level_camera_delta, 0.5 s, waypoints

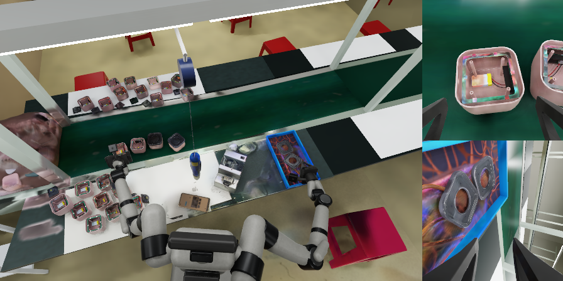R 517 1152 538, -6 42 91, -4 -91 42, 35. L -521 1232 638, -25 56 79, 95 0 30, 88. Camera 1304, 1 86 51, 100 -2 0

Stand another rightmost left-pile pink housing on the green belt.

R500500500500500500501 L502481475499497500502
